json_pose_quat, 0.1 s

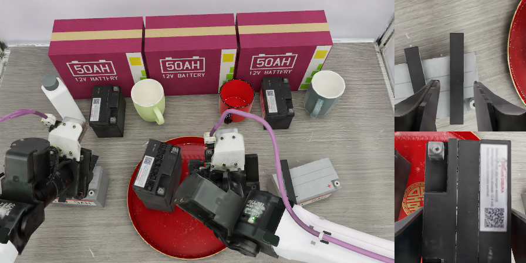R 245 -47 158, 79 2 -61, 8 -99 7, 72. L 271 255 136, 70 -17 -69, -25 -97 -1, 35. Camera 1 0 858, 45 1 -89, 0 -100 -1
{"right": {"position": [0.245, -0.047, 0.158], "rotation": [0.013, 0.896, 0.048, 0.441], "gripper": 0.072}, "left": {"position": [0.271, 0.255, 0.136], "rotation": [0.043, 0.912, -0.120, 0.391], "gripper": 0.035}}

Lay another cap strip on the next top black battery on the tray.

{"right": {"position": [0.249, -0.044, 0.192], "rotation": [0.001, 0.886, 0.036, 0.462], "gripper": 0.054}}
